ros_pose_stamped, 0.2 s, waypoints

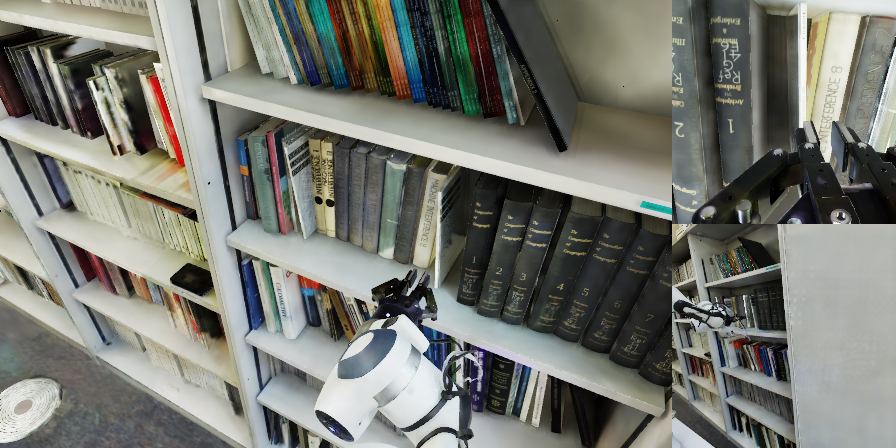R 643 105 536, 100 -9 0, 9 99 -11, 18. Camera 13 -2 1145, 72 33 -61, 42 -91 1
pose: {position: {x: 0.6426, y: 0.1048, z: 0.5365}, orientation: {x: -0.007, y: 0.707, z: -0.068, w: 0.704}}
gripper: {position: 0.0181}

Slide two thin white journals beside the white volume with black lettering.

finished: true
